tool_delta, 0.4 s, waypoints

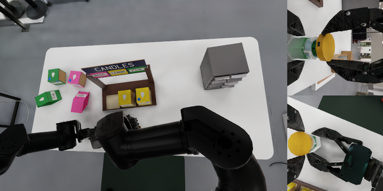R -154 780 31, 0 100 0, -38 0 93, 52. L -148 847 30, 96 28 3, 3 0 -100, 48. Camera 861, -15 96 24, 99 15 0

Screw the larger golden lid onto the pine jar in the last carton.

R499499504500500500459 L500500500500500500456
